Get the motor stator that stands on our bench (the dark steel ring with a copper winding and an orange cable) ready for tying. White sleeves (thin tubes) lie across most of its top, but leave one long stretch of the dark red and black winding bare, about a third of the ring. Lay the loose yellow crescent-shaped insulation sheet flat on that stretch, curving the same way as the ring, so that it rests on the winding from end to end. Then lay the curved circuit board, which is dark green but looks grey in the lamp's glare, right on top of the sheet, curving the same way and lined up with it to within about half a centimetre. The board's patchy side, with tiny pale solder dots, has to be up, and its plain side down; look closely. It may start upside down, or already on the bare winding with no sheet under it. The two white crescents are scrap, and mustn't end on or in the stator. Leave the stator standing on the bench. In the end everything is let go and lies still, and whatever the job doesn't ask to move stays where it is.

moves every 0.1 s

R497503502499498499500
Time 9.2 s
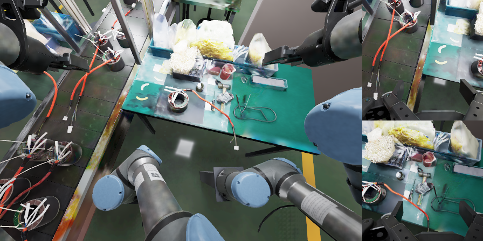C570 R576583331496587550600502504088 L418585325496588548600503502087

R487511509498492497500
R471523518495484494500
R455536526493476491500
R441548529491469489500
R430559528490462487500
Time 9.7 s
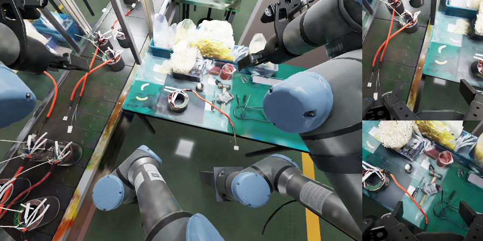C570 R559596340492591540593492536088 L418585325496588548600503502087

R421568524489457486500
R416575516488455486500
R415580507488454486500
R418582497488453487500
R423581489489454489500
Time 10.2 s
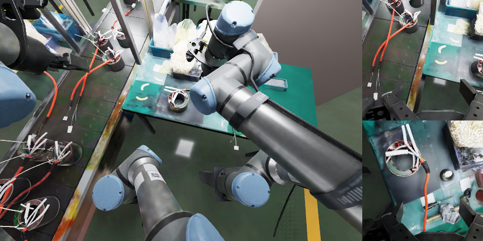C570 R522631345493598516544488589088 L418585325496588548600503502087

R432577482489458490500
R442569478490463492500
R454559478492468493500
R467545481494476496500
R480529487496485497500
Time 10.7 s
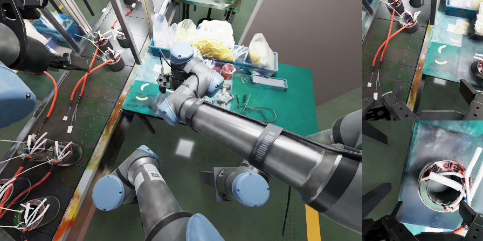C570 R500657336499600501494499600088 L418585325496588548600503502087

R492513494498494499500
R498504498
hold
hold
hold
hold
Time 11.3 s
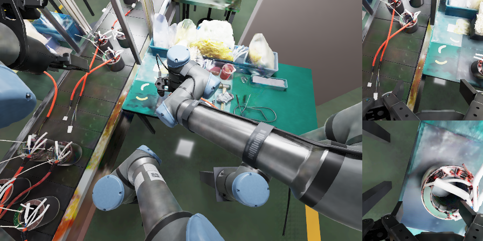C570 R499660335500600500491500600088 L418585325496588548600503502087

R500503499500500500460
R499505499500500500460
R499508499500500500460
R499508499500500500460
R500508499500500500465
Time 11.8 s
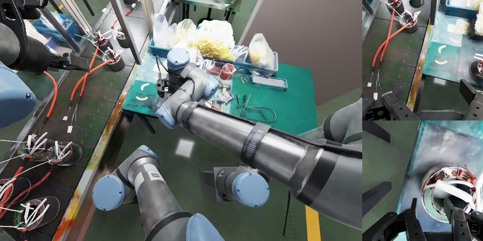C570 R498662335499600500491500600038 L418585325496588548600503502087

R500506499500500500476
R500506499499501499490
R499506499
R499506499
R499504500
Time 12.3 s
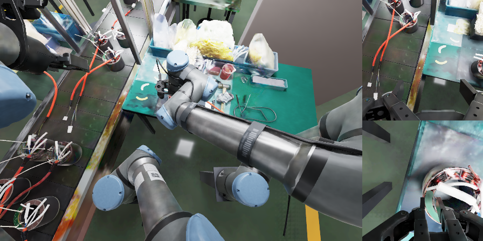C570 R498664335500600500492500600021 L418585325496588548600503502087

R500504499
R500504499
R500504499
R499504499
R499504499
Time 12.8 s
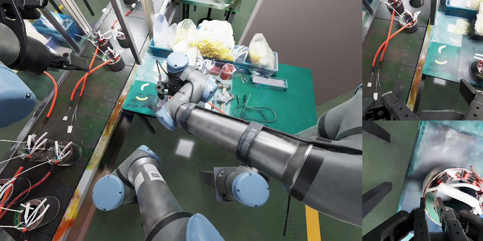C570 R498665334500600500492500600021 L418585325496588548600503502087

R500504499
R500504500
R500504500
R500504500
R500503500
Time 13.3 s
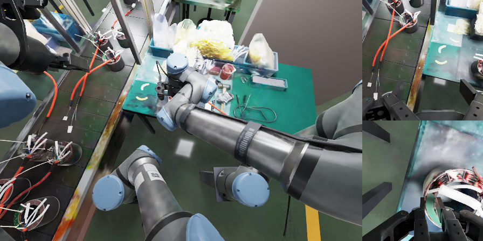C570 R498666334500600500492500600021 L418585325496588548600503502087

R501503500
R500502500
R500502500
R500503500
R501503500
R501503500
R500500500
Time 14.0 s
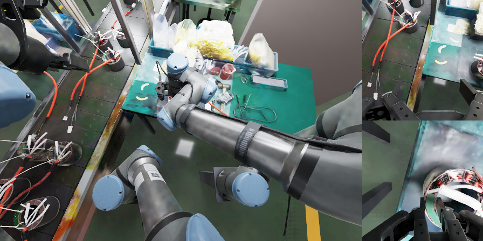C570 R498666334500600500492500600021 L418585325496588548600503502087

R500500500
R501498499
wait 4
R501501500
hold
R500501500
R500501500
R500502500
hold
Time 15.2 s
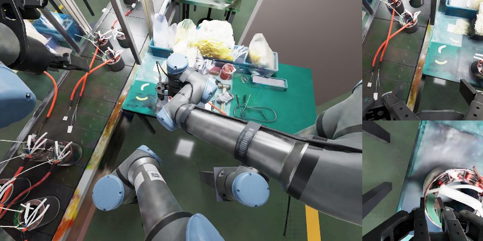C570 R498666334500600500492500600021 L418585325496588548600503502087

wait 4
R500500500
R500499501501500500500
R500500501
R500501501
hold
R501502500
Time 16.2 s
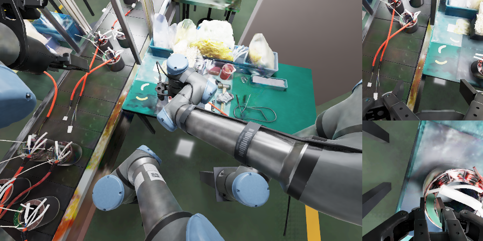C570 R498667334500600500492500600021 L418585325496588548600503502087

R500500500
R500500500
R500498500
hold
R500497500
R499496500
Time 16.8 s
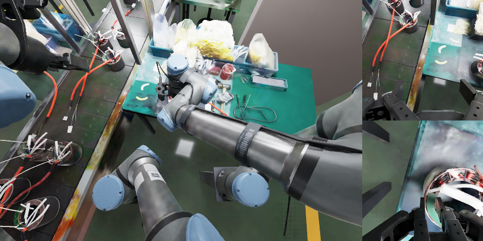C570 R498667334500600500492500600021 L418585325496588548600503502087

R499496500
R498498500
hold
R499500501
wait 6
R500500500499500500500
hold
hold
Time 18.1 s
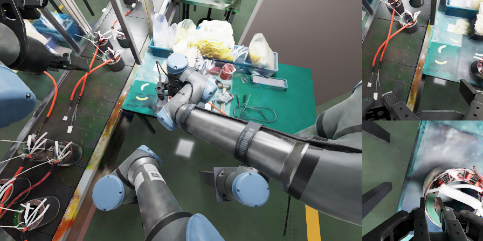C570 R498666334500600500492500600021 L418585325496588548600503502087

R500501500
hold
R500502500
R500502499
R500502500
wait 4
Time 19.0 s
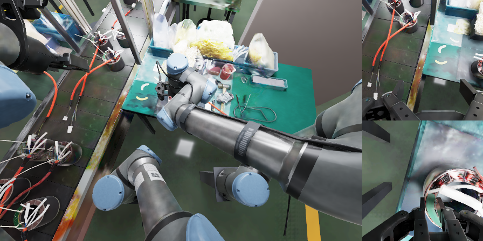C570 R498667334500600500492500600021 L418585325496588548600503502087

R500500500499500500480
R500500500499500500480
R500500500499500500481
R500499499500500500487
R500499499500500500487
R501499499500500500487
R501500500
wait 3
R501491500
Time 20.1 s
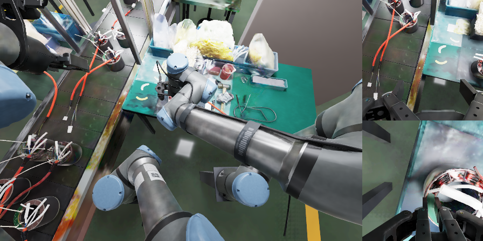C570 R498667334500600499492501600014 L418585325496588548600503502087

R502484500
R506474499499503505490
R511472498498506509490
R519468495496511514490
R523467494495513516490
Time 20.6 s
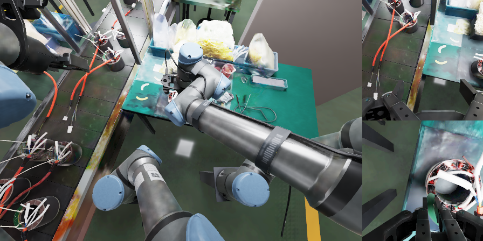C570 R502657333491600497498503600014 L418585325496588548600503502087

R528466492494514517490
R528466492494513518490
R530467492494513517490
R531468492494514518490
R532469492494514517490
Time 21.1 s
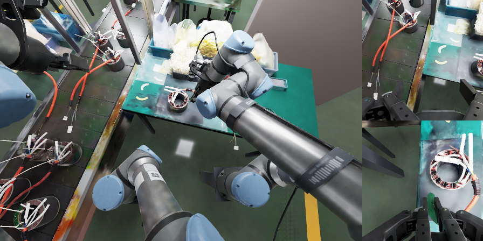C570 R516641329461592493519516597014 L418585325496588548600503502087

R532470491494514518490
R533470491494513517490
R533470491494513518490
R534471491494513517490
R534471491494514517490
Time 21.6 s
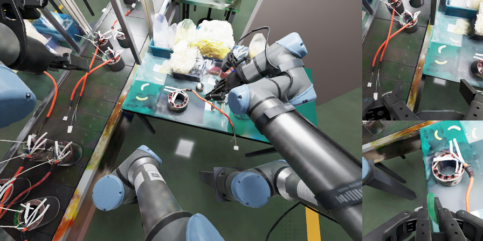C570 R531628325436577495532532589014 L418585325496588548600503502087

R522481494496509511490
R509491498498504505490
hold
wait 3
L499502502499501500500
L496510508498506502500
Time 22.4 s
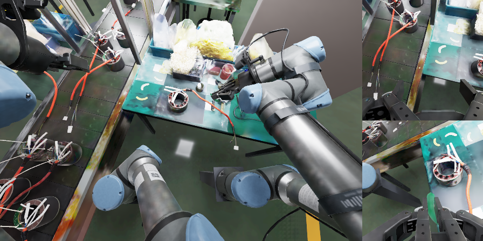C570 R535624324431572497535536587013 L417585325497588548600503501087

L493521517496512504500
L491534526494519506500
L491547534491525507500
L494559539490530509500
L499570543489535510500
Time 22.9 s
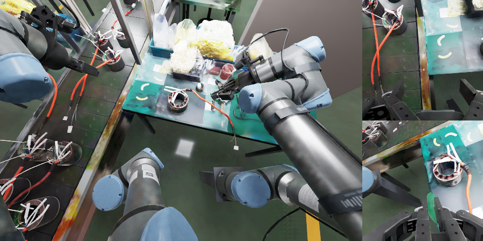C570 R535624324431572497535536587013 L414603338502593538593512466087

L506580543489538510500
L513588542488541510500
L520594537488542510500
L527597532488542509500
L532597524488541508500
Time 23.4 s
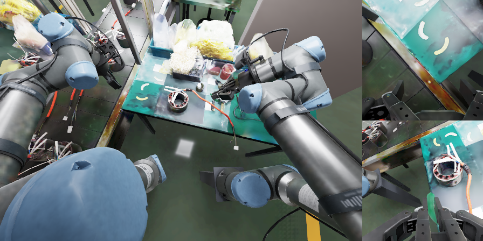C570 R535624324431572497535536586013 L422643355505598518552513415087

L535593516489540507500
L535587508490538507500
L532576502492533505500
L528564498493527504500
L522548496494520503500
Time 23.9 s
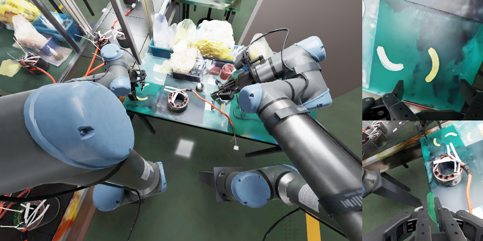C570 R535624324431572497535536586013 L436678358501600502501502400087

L514530497496513502500
L506514498498506501500
L501504499
hold
hold
hold
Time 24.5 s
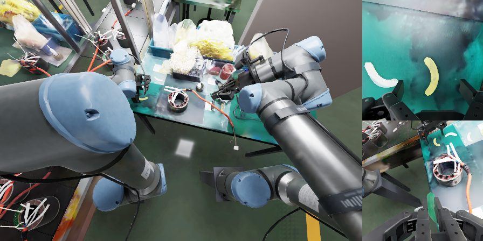C570 R535624324431572497535536586013 L438683358500600500493500400087

L501502499500500500460
L501502498500500500460
L501502498500500500460
L501502498500500500460
L501501498500500500467
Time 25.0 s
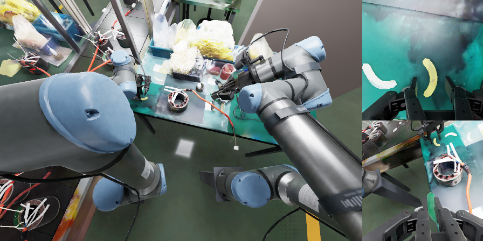C570 R535624324431572497535536586013 L438684357500600500493500400046

L501501497500500500477
L500501497500500500487
L500501498
L500500499
hold
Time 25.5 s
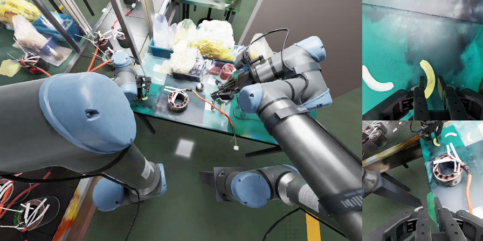C570 R535624324431572497535536586013 L439685356500600500493500400023

L500501499
L500501500
L500502500
L500502501
L500503500
L500502500
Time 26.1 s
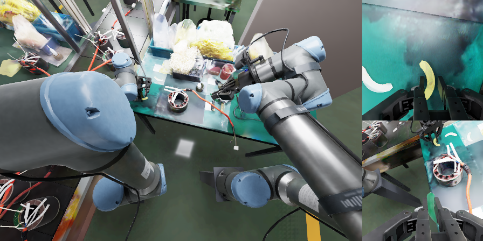C570 R535624324431572497535536586013 L439686356500600500493500400023

hold
L500501500
L500502500
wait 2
L500501500
hold
L500502500
hold
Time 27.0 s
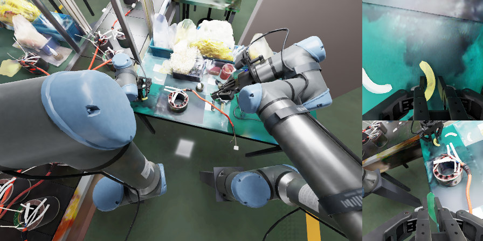C570 R535624324431572497535536586013 L439687356500600500493500400023

hold
L500501500
hold
L500502500
L500500500
hold
L500499499
L500498500
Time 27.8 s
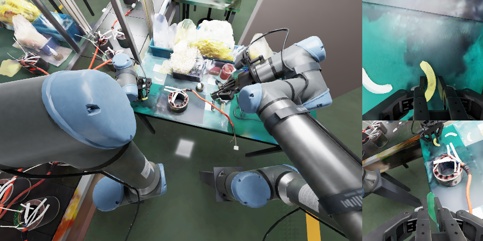C570 R535624324431572497535536586013 L439687356500600500493500400023

L500497500
L500496501
L500496501
L499497502501500500476
L500498501501500500476
